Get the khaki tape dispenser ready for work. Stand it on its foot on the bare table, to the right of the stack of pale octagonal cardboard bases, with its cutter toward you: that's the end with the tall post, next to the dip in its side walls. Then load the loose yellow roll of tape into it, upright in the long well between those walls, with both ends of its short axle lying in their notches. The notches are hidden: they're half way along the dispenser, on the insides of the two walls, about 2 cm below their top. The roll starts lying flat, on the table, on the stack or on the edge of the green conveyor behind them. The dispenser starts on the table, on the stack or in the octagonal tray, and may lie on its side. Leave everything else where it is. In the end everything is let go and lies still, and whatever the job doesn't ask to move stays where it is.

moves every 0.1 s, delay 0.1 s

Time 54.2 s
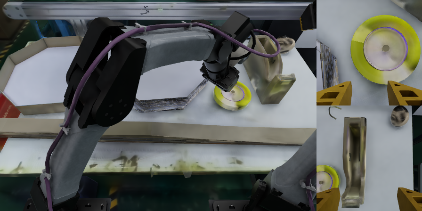C553 R605574374501586552600495505058 L552616362538586534567500426034

R493506487494501504500 L525510504501505499500
R494504491496501503500 L524512502500505499500
R496502494497500502500 L522512500500505500500
R497501497 L518511499500505500500
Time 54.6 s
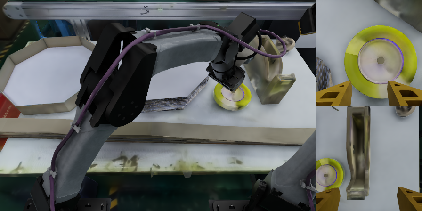C553 R603576371499588547600499504058 L558617364540585534565500424034

R499499499 L515510499499505500500
L514510499499504500500
R500498501 L514511499499504500500
R500498502 L514512498499504501500
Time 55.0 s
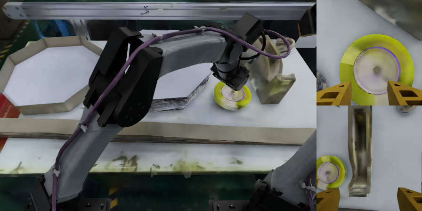C553 R603576370498589545600500504058 L561617366541584535564500423034

R500498502 L512512497499504501500
R500498502 L510511496499504501500
R500498502 L507510495499504502500
R500498502 L506510496499504502500
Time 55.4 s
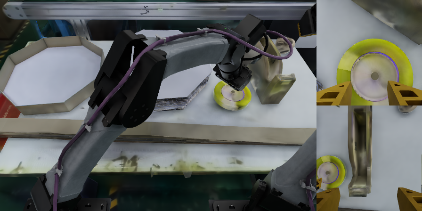C553 R603576370498589545600500504058 L563618366542584535564500423034

R500498501 L506510496498503502500
R500498501 L505510496498503501500
R500498501 L504510495498503501500
L502507496
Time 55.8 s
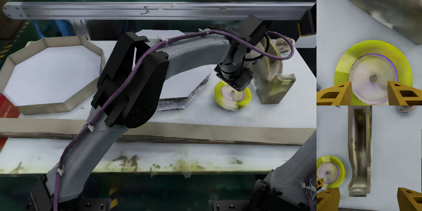C553 R603576370498589545600500504058 L564619366542584534563500422034

L501504497
L500503499
hold
hold
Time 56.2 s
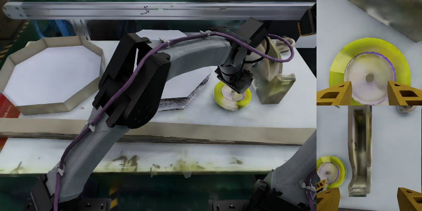C553 R603576370498589546600500504058 L565620365542585532561499421034

hold
L502503503501499499500
L506506505502499498500
L505513505
L505516505
L504516504502500499500
L503515504
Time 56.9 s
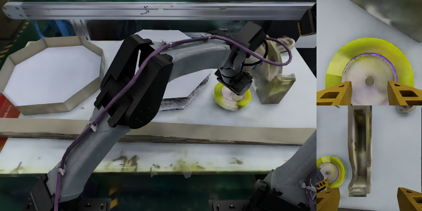C553 R603576370498589546600500504058 L565623365543585532561499421034

L503515503
L502511503
L501511502
L500511501501499499500
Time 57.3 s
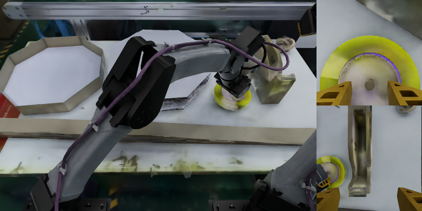C553 R603576370498589546600500504058 L566626365542585532561499421034

L499513501500499500500
L500511501
L501508501
L501506502
